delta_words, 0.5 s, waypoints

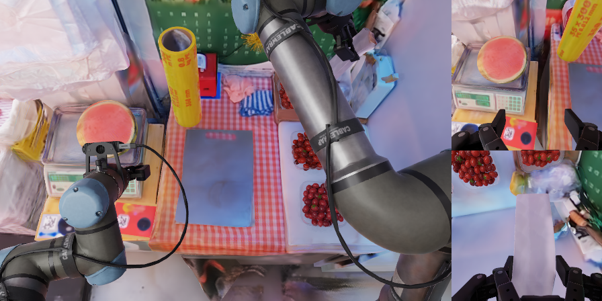R 344 609 585, 67 74 0, 12 -10 99, 65. L -247 785 319, -5 82 57, 100 0 10, 84. Camera 1147, 2 90 43, 100 -3 0

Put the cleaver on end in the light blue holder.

R right 115 up 36 away 66 tipnear 6 ccw 7 tipright 13 close 40 L open 1
